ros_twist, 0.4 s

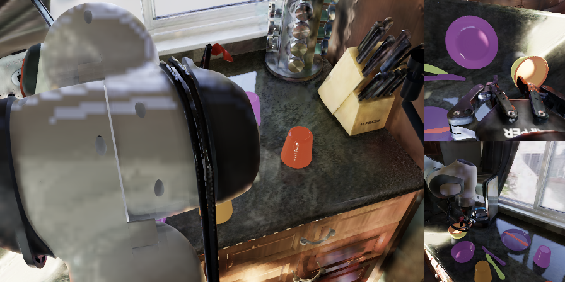R 461 31 125, -1 24 -97, -4 97 24, 44. Camera -201 -12 860, 67 -20 -72, -29 -96 0

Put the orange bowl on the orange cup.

twist: {linear: {x: 0.004, y: 0.037, z: -0.006}, angular: {x: 0.01, y: -0.01, z: -0.18}}
gripper: {position: 0.044}
